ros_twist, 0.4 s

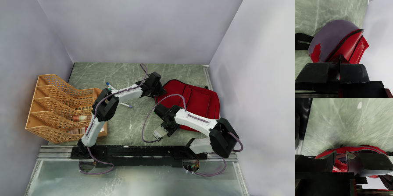R 162 -204 60, 5 -8 -100, 71 70 -2, 33. L 390 -169 99, 49 -61 -63, 11 -67 73, 0. Camera -185 -18 960, 52 -2 -85, 0 -100 3

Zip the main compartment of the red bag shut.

right_twist: {linear: {x: 0.004, y: -0.002, z: -0.035}, angular: {x: 0.02, y: 0.00, z: 0.00}}
right_gripper: {position: 0.032}
left_twist: {linear: {x: 0.002, y: -0.007, z: -0.005}, angular: {x: -0.06, y: -0.04, z: -0.01}}
left_gripper: {position: 0.000}
